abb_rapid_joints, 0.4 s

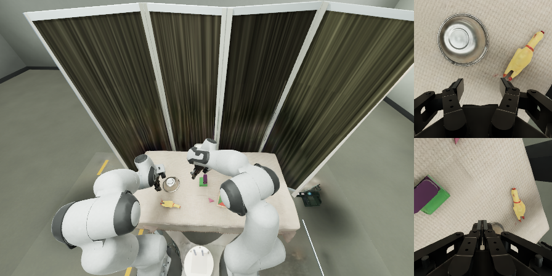R joints 11 15 14 -123 29 129 88, 460 52 154, -24 37 -90, -73 54 42, 1. L joints 5 -9 2 -156 -6 148 34, 400 293 135, 3 -6 -100, -91 -41 0, 55. Camera -110 -56 1147, 69 2 -72, 2 -100 0
T_ROB_R: MoveAbsJ [10.8,14.8,14.3,-123.1,29.4,129.1,88.3], vmax, fine, tool0;
T_ROB_R: g_MoveTo 1.2;
T_ROB_L: MoveAbsJ [5.0,-9.1,2.1,-156.4,-6.4,148.3,33.8], vmax, fine, tool0;
T_ROB_L: g_MoveTo 55.1;

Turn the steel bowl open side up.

T_ROB_R: MoveAbsJ [14.7,34.7,15.4,-103.2,33.8,127.6,101.9], vmax, fine, tool0;
T_ROB_R: g_MoveTo 0.0;
T_ROB_L: MoveAbsJ [4.9,3.5,2.7,-152.7,-14.4,157.9,34.7], vmax, fine, tool0;
T_ROB_L: g_MoveTo 55.0;
